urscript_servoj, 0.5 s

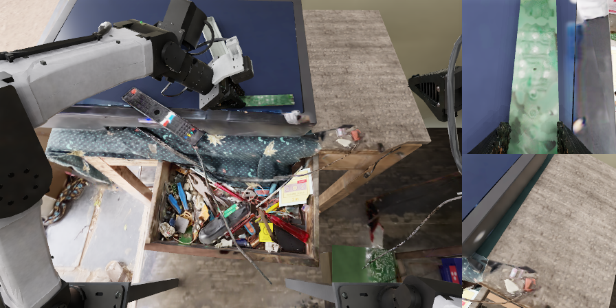R joints -10 63 70 -46 -18 -31, 324 -312 298, 77 18 -61, 38 -90 21, 94. L joints -27 125 100 -36 40 49, 414 -19 121, 4 -75 -66, -100 -5 -1, 30. Camera 63 -3 554, 44 1 -90, 0 -100 -1
servoj([-0.1673, 1.1037, 1.2140, -0.8043, -0.3148, -0.5334]) # right
rq_move(0) # right
servoj([-0.4670, 2.1745, 1.7487, -0.6222, 0.7026, 0.8558]) # left
rq_move(174) # left

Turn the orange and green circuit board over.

servoj([-0.1679, 1.0671, 1.0328, -0.5177, -0.4444, -0.6712]) # right
servoj([-0.4236, 2.1424, 1.8862, -0.8585, 0.7737, 0.8004]) # left
rq_move(192) # left
